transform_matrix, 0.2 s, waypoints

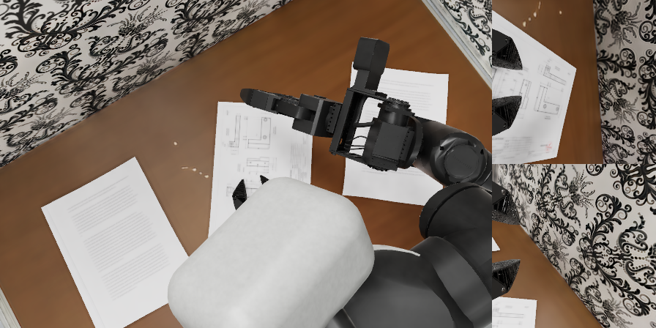R 374 -163 259, 76 38 -53, -20 -64 -75, 43. L 284 -107 43, 82 -33 -46, -34 -94 8, 31. Camera 105 20 1130, 20 -12 -97, -53 -85 0
right matrix: 0.619 -0.198 0.760 0.374 -0.671 -0.636 0.381 -0.163 0.408 -0.746 -0.527 0.259; gripper: 0.043
left matrix: 0.455 -0.336 0.825 0.284 -0.088 -0.939 -0.334 -0.107 0.886 0.079 -0.457 0.043; gripper: 0.031

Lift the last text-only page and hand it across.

right matrix: 0.619 -0.200 0.760 0.374 -0.671 -0.637 0.380 -0.163 0.408 -0.745 -0.528 0.259; gripper: 0.042
left matrix: 0.471 -0.142 0.871 0.297 -0.026 -0.989 -0.148 0.010 0.882 0.047 -0.469 0.035; gripper: 0.033
